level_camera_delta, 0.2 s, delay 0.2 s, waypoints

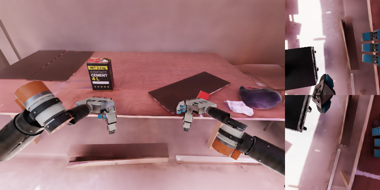R 256 576 529, 0 96 -28, -35 -27 -90, 140, tips -103 -33 150, -159 -195 131, -135 -219 124, -105 -237 123. L -157 491 430, -1 94 -34, -40 31 86, 105, tips -103 46 145, -134 170 142, -105 186 141, -74 199 139. Base. Head 0 36. Camera 615, 0 59 81, 100 -1 0

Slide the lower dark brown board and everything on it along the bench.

R492500512500500500502t501500500i501501501m500500500r500500500 L499500500499499499502i500500500m500500500r500500500 B500500499
